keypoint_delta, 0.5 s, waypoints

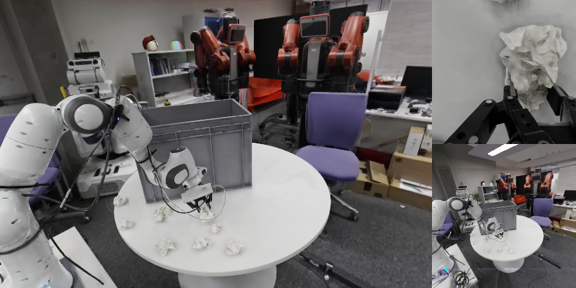R -107 715 869, 24 97 4, -95 24 -20, 40. Camera 745, -3 40 92, 100 7 0

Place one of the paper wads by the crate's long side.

R464302505464508489541489502
